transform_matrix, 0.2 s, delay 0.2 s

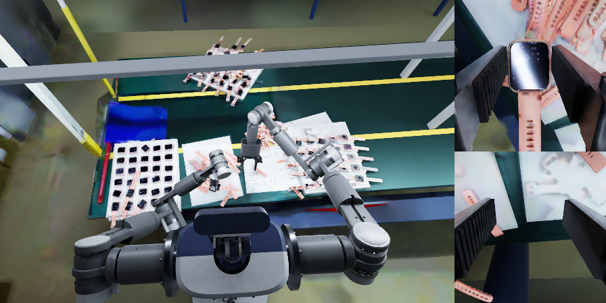R 464 -120 121, -23 2 -97, -7 -100 0, 54. L 387 50 100, 2 5 -100, 94 -34 0, 35. Camera -88 11 1314, 48 -2 -88, -5 -100 0
right matrix: 0.971 -0.074 -0.227 0.464 -0.071 -0.997 0.018 -0.120 -0.227 -0.001 -0.974 0.121; gripper: 0.054
left matrix: 0.343 0.939 0.019 0.387 0.938 -0.344 0.050 0.050 0.053 0.000 -0.999 0.100; gripper: 0.035

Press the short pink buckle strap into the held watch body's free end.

right matrix: 0.795 0.553 -0.248 0.499 0.528 -0.833 -0.162 -0.164 -0.297 -0.002 -0.955 0.087; gripper: 0.056
left matrix: 0.892 0.426 0.151 0.394 0.421 -0.905 0.062 0.037 0.163 0.008 -0.987 0.101; gripper: 0.000
